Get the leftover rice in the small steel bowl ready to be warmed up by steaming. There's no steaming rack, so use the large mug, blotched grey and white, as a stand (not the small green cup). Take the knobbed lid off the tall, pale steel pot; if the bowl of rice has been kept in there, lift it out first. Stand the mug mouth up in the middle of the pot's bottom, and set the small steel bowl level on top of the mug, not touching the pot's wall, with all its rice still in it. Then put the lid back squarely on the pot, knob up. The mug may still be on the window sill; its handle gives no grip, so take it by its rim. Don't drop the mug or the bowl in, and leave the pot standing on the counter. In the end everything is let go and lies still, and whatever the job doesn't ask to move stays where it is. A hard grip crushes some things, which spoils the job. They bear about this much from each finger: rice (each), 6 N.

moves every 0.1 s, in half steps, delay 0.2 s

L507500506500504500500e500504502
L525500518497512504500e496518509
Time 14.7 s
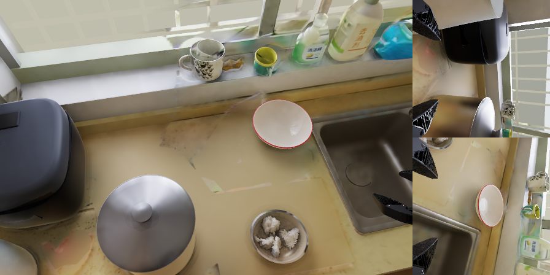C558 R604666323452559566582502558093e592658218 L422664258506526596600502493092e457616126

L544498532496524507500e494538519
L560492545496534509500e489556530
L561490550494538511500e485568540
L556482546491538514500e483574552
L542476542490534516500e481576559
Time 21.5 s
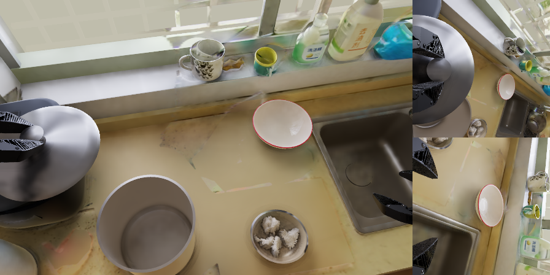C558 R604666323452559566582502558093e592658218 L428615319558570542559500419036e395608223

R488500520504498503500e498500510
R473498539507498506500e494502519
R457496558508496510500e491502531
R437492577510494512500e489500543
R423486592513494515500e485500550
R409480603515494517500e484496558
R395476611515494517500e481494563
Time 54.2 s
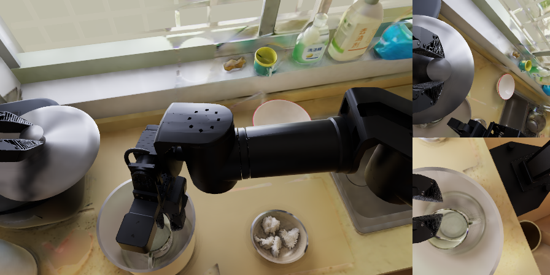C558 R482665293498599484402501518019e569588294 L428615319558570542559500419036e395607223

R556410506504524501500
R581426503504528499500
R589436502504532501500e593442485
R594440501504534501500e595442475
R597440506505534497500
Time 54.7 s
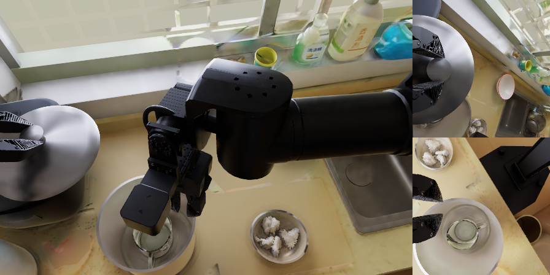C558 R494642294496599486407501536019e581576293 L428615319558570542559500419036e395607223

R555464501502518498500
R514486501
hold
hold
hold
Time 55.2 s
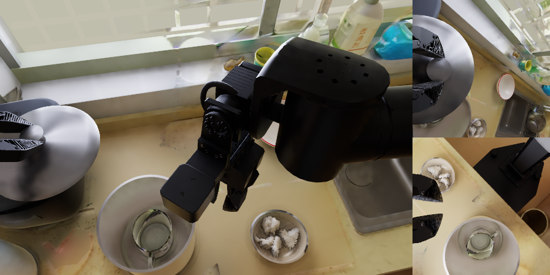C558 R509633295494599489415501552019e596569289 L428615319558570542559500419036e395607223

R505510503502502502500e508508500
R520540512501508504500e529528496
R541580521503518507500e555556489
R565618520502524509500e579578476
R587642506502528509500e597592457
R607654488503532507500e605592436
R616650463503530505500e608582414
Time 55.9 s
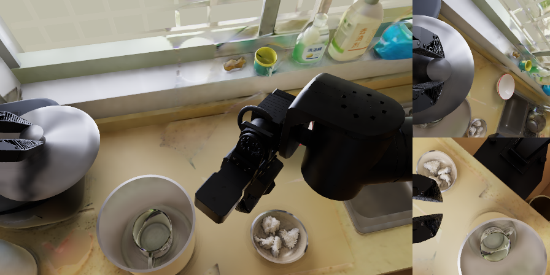C558 R518650301486599496423492564019e609580284 L428615319558570542559500419036e395607223

R620634444504530503500e603564399
R617610431505528503500e594542391
R608584425506524501500e580518394
R591558427505520497500e558502408
R568536441503514496500e539496433
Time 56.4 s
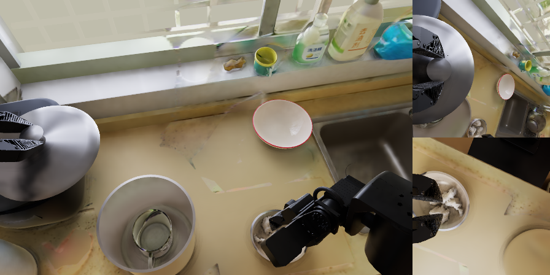C558 R547682293481598509444482581019e633596263 L428615319558570542559500419036e395607223

R539520459500508498500e523494458
R516508481e510496482
R504502493
hold
hold
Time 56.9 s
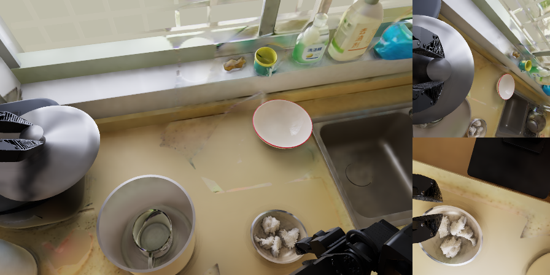C558 R559688283484598513451481585019e641596250 L428615319558570542559500419036e395607223

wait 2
R498508502
R495516503
R496520501
R498520500
R500518500
R502516502
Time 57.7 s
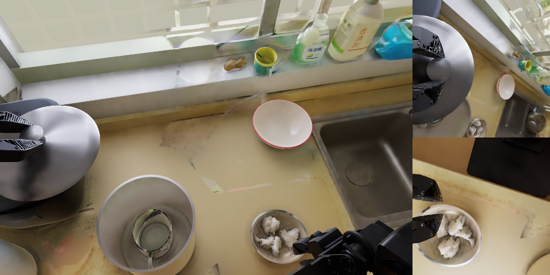C558 R558691284483598513451480585019e641597251 L428615319558570542559500419036e395607223

R500514502
R500514500
R500514500
R500512500
R500510500
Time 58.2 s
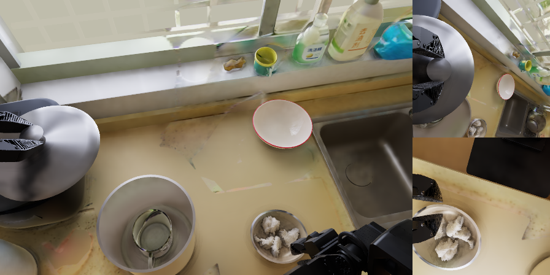C558 R557694284483598513451480585019e640599252 L428615319558570542559500419036e395607223

R500512500
R500512500
R500512500
R500512500
R498512500
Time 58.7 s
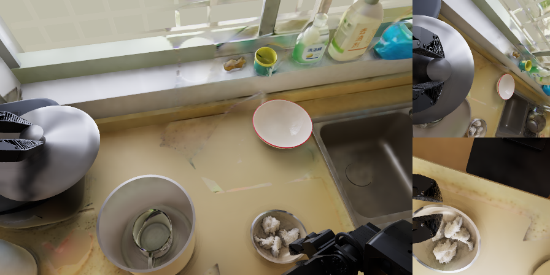C558 R557696285483598513451480585019e639600253 L428615319558570542559500419036e395607223

R500512500
R500512500
R500508500
R500504500
R502504500
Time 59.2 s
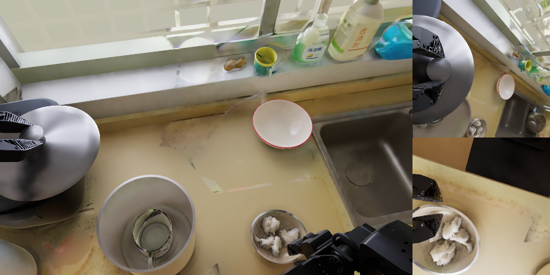C558 R556698285483598513451480585019e638601254 L428615319558570542559500419036e395607223

R502504498
hold
hold
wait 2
R500500500500500500482
R500500500500500500482
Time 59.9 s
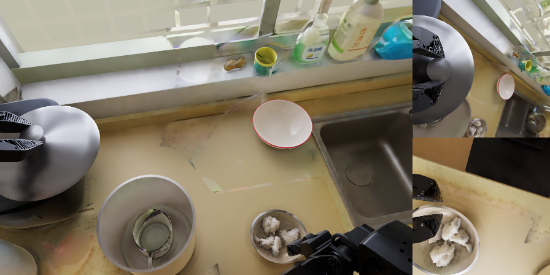C558 R556698285484598513451480585019e638601254 L428615319558570542559500419036e395607223

R500500500500500500488
hold
hold
hold
R496458501500496500496
R491418502500494500496
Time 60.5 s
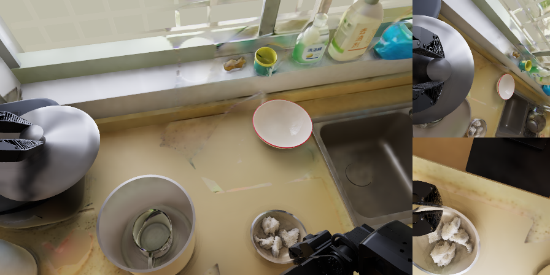C558 R556699285484598513451480585005e638600254 L428615319558570542559500419036e395607223

R468396514504482501496
R456398517504472501496
R447398518504468501496
R449398518502468500496
R447398518502466500496
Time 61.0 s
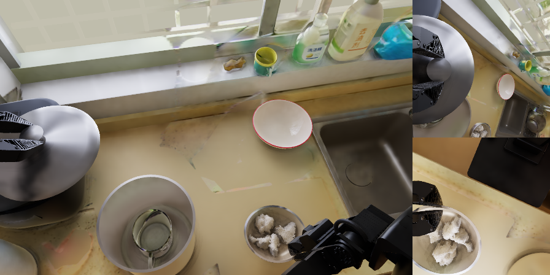C558 R552680284484598508439484578005e638596256 L428615319558570542559500419036e395607223

R450400522504468499496
R450400522504470501496
R451400520504470501496
R453398521504470499496
R451400518504468501496
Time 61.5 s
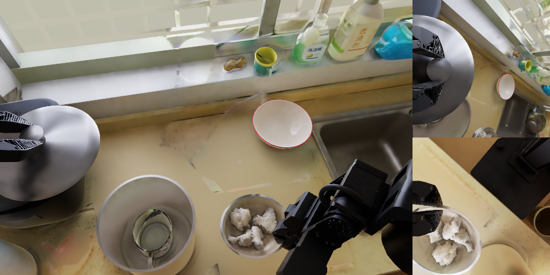C558 R540656285484599500419487556005e632590265 L428615319558570542559500419036e395607223

R468438516504482503496
R489476512
R500494502
R500494502
R500494502
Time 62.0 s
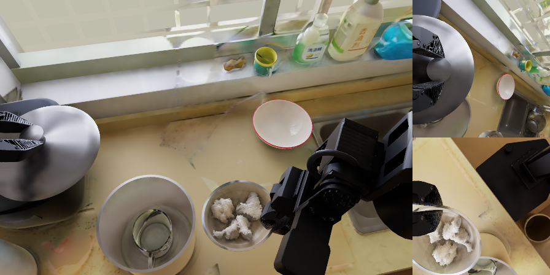C558 R533642287484599499410486542005e626586273 L428615319558570542559500419036e395607223

R500494502
hold
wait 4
R489500504500498500496e490498510
R457498511498492502496e465494531
R418500520495484503496e431488557
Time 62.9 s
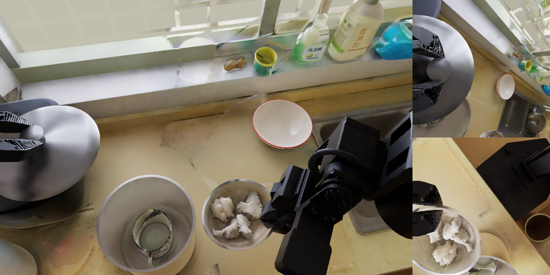C558 R532641288484599499410486542005e624586274 L428615319558570542559500419036e395607223

R388500526495480503496e402478569
R372500524496478501496e379466571
R365504521498478498496e364458561
R372508516501480494496e360452544
R389508511504484493496e372452526
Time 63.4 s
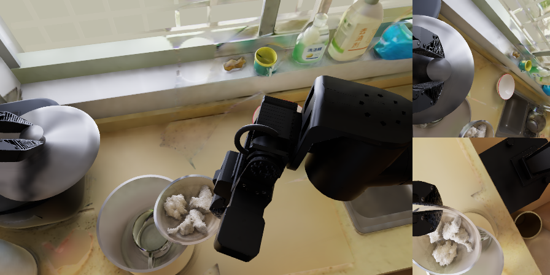C558 R507641292483598493405485527005e604581287 L428615319558570542559500419036e395607223

R416508511506488493496e399460512
R449506508505492495496e438476503
R480504506e473490501
R495502503
hold
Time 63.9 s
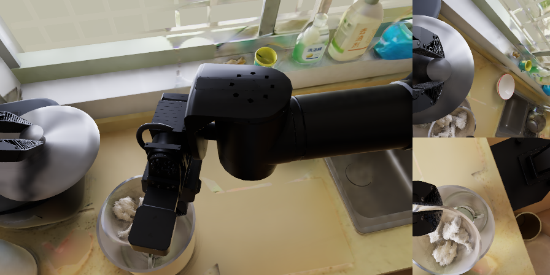C558 R485642293488599494402489515005e579572293 L428615319558570542559500419036e395607223

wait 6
R500512500
R500524500
R502532498
R503534496
R501534496
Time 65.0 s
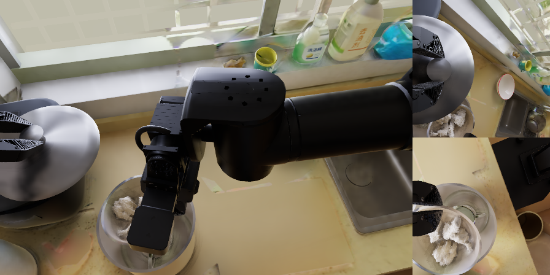C558 R485645294488599494402489515005e578572293 L428615319558570542559500419036e395607223

R501532496
R503532496
R502522498
R501522496
R498526498
